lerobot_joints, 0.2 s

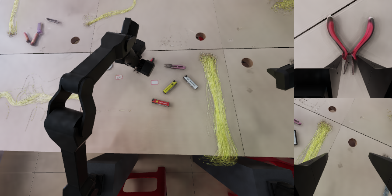R joints 1 91 73 -36 -5 -22, 416 -317 170, 59 9 -80, 37 -92 16, 86. L joints -15 140 116 -48 4 15, 518 187 15, 27 -15 -95, -50 -86 -1, 25. Camera 200 106 531, 28 6 -96, 2 -100 -6
{"right_j1.pos": 1.1, "right_j2.pos": 91.1, "right_j3.pos": 72.9, "right_j4.pos": -35.7, "right_j5.pos": -4.8, "right_j6.pos": -21.8, "right_grip.pos": 100, "left_j1.pos": -15.0, "left_j2.pos": 139.9, "left_j3.pos": 115.7, "left_j4.pos": -48.4, "left_j5.pos": 4.2, "left_j6.pos": 14.6, "left_grip.pos": 29}

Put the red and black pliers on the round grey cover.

{"right_j1.pos": 1.1, "right_j2.pos": 91.1, "right_j3.pos": 72.9, "right_j4.pos": -35.7, "right_j5.pos": -4.8, "right_j6.pos": -21.8, "right_grip.pos": 100, "left_j1.pos": -15.0, "left_j2.pos": 139.5, "left_j3.pos": 116.8, "left_j4.pos": -49.9, "left_j5.pos": 4.1, "left_j6.pos": 14.4, "left_grip.pos": 0}
